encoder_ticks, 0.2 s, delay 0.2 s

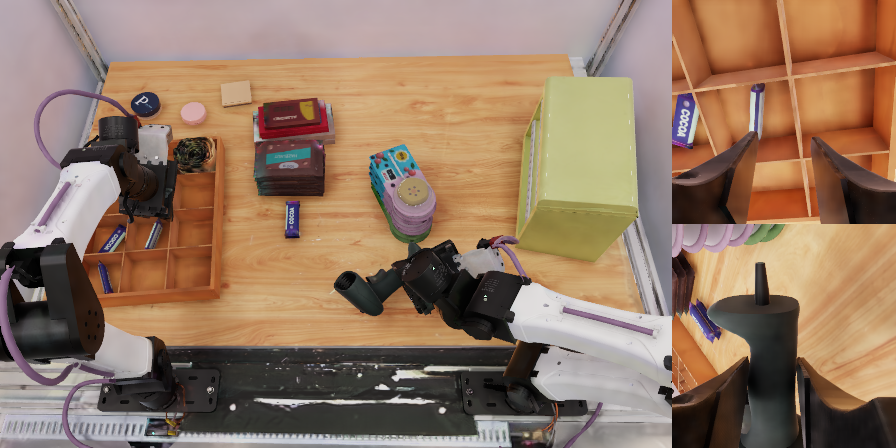R joints 58 56 26 -25 31 108, 186 -114 83, 70 16 -70, -58 -44 -68, 35. L joints 5 83 59 -41 2 10, 303 332 98, 41 1 -91, -8 -100 -4, 40. Camera -187 -27 936, 48 3 -88, 1 -100 -3
2713,2683,2346,1765,2404,3271,35,2108,2995,2715,1577,2068,2163,40

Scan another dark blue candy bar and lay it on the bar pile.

2713,2683,2346,1765,2404,3271,0,2177,2985,2708,1565,2140,2272,39
